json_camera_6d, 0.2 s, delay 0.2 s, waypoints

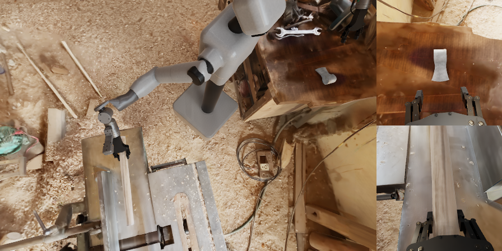R -352 175 990, 16 88 44, -98 20 -4, 40. L 830 -445 934, 17 73 66, -96 29 -7, 66. Camera 1079, 0 -22 -97
{"right": {"position": [-0.352, 0.175, 0.990], "rotation": [0.126, 0.422, -0.898, -0.978, 0.203, -0.042], "gripper": 0.040}, "left": {"position": [0.830, -0.445, 0.934], "rotation": [0.238, 0.622, -0.746, -0.956, 0.286, -0.066], "gripper": 0.066}}

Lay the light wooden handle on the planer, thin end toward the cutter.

{"right": {"position": [-0.354, 0.176, 1.011], "rotation": [0.139, 0.458, -0.878, -0.978, 0.200, -0.050], "gripper": 0.000}, "left": {"position": [0.830, -0.445, 0.934], "rotation": [0.238, 0.622, -0.746, -0.956, 0.286, -0.066], "gripper": 0.066}}
